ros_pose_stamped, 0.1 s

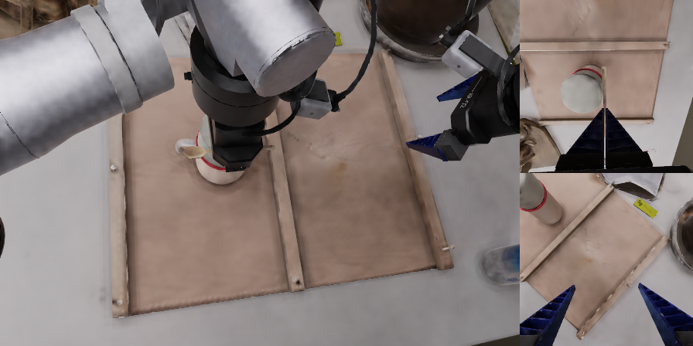R 396 -202 179, 30 29 -91, 71 -71 1, 102. L 372 108 181, 0 -9 -100, -100 -1 0, 4. Camera 163 186 700, 30 -21 -93, -14 -97 18
right_pose: {position: {x: 0.3960, y: -0.2024, z: 0.1794}, orientation: {x: -0.902, y: -0.373, z: -0.200, w: 0.080}}
right_gripper: {position: 0.1024}
left_pose: {position: {x: 0.3715, y: 0.1085, z: 0.1810}, orientation: {x: 0.709, y: -0.704, z: 0.031, w: 0.033}}
left_gripper: {position: 0.0045}

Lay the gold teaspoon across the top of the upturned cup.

right_pose: {position: {x: 0.3961, y: -0.2023, z: 0.1793}, orientation: {x: -0.902, y: -0.374, z: -0.200, w: 0.080}}
right_gripper: {position: 0.1034}
left_pose: {position: {x: 0.3915, y: 0.1045, z: 0.1836}, orientation: {x: 0.711, y: -0.702, z: 0.034, w: 0.032}}
left_gripper: {position: 0.0000}
